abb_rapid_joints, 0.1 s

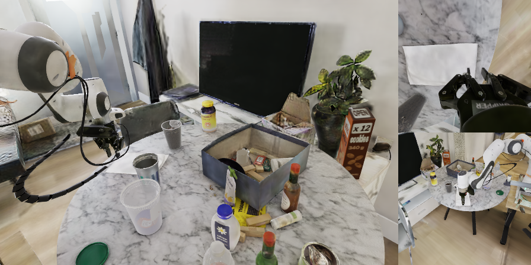R joints 28 56 15 -82 -19 136 23, 542 459 41, -1 0 -100, -46 89 0, 40. Camera 154 -421 604, 65 59 -49, 64 -77 -8
MoveAbsJ [28.1,55.6,14.6,-82.3,-19.0,136.5,22.5], vmax, fine, tool0;
g_MoveTo 39.5;

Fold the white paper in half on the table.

MoveAbsJ [28.3,56.2,14.3,-83.4,-19.5,138.6,23.2], vmax, fine, tool0;
g_MoveTo 39.7;
